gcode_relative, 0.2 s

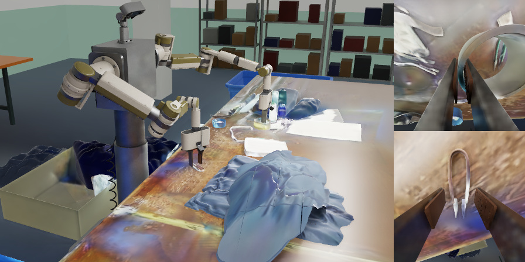R 289 105 29, -1 0 -100, -56 -83 0, 46. L 506 674 89, -1 0 -100, -5 -100 0, 8. Camera 940 -1679 883, -32 88 -34, 94 34 0

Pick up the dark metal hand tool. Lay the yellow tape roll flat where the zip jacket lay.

T1 G91 G1 X-2.1 Y0.3 Z20.9 A0.0 B-0.1 C-0.1 S44.0
T2 G91 G1 X-7.5 Y-32.9 Z31.0 A0.1 B-0.2 C-1.3 S0.0
